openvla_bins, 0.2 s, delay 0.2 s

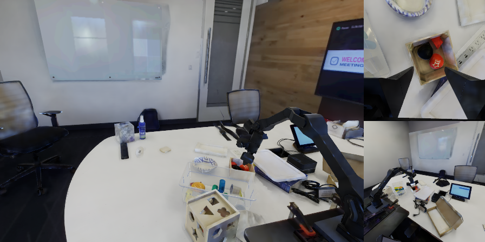R 360 219 1045, -17 81 55, 52 -41 75, 65. Camera 671, 4 -94 -35

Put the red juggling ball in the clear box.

130 129 131 126 125 126 208
